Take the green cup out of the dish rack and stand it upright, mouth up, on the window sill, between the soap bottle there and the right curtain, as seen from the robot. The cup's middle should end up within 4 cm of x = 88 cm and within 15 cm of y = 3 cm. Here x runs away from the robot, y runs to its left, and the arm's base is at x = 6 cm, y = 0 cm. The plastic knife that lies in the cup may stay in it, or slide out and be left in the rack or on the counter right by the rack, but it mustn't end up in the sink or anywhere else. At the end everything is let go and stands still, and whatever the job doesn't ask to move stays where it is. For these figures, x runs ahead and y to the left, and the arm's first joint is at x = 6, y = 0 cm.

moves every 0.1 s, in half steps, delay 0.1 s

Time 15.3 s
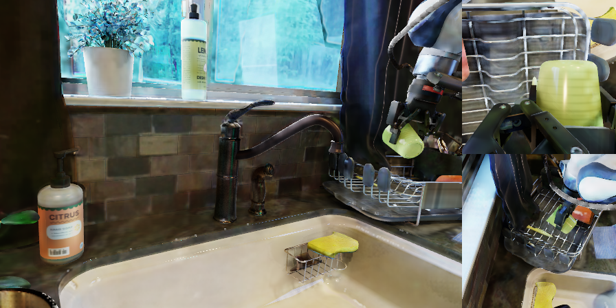C511 R615525450483598509402485484067e635428329

R442404491553500493490
R426414498554498498490
R419418502554498501490
R414424506553496506490
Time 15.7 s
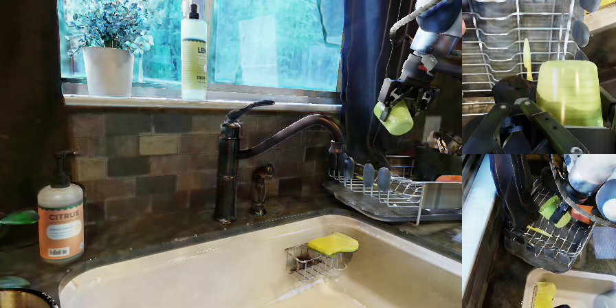C511 R606510454486593535402493480067e639424318

R413426507552494507490
R409430509551490511490
R406432509549488513490
R410438507546486513490
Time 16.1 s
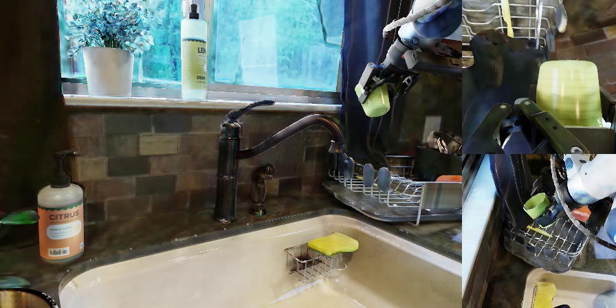C511 R592499459481579558403495475067e639424314

R414442508542486512490
R430456506533488510490
R430460511533488510490
R432464513532488509490
